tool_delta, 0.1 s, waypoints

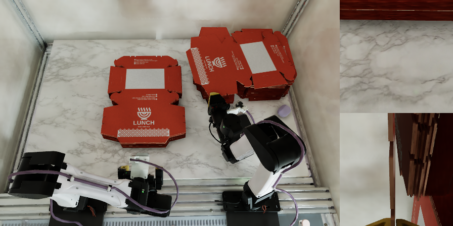R 176 831 509, -20 5 98, 1 100 -5, 1. L -83 875 234, 1 67 74, 100 0 -1, 93. Camera 967, 1 89 46, 100 -2 0

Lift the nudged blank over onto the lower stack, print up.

R495485502501500499499 L501500500499501499500
